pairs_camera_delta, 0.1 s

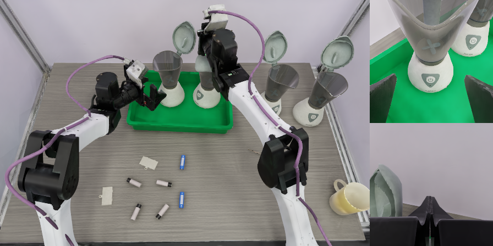R 59 -290 849, -22 -83 52, 97 -19 12, 0. L -105 -125 907, 71 -50 50, 70 61 -37, 89. Camera 850, 1 -50 -86

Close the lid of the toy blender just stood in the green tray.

R: position x=-8 y=+6 z=-7 rotation rx=+0.2 ry=-0.1 rz=+0.1 | L: position x=-6 y=+11 z=-13 rotation rx=-1.3 ry=-0.6 rz=+0.2 grip=-4
